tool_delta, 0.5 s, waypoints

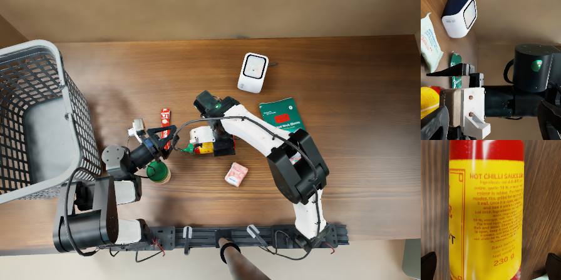R 33 867 275, -1 100 0, -17 0 98, 92. L -112 754 263, 77 6 63, 5 -100 3, 71. Camera 912, 0 95 31, 100 0 0

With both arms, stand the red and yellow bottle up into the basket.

R492493515503499501494 L501501500500500500501
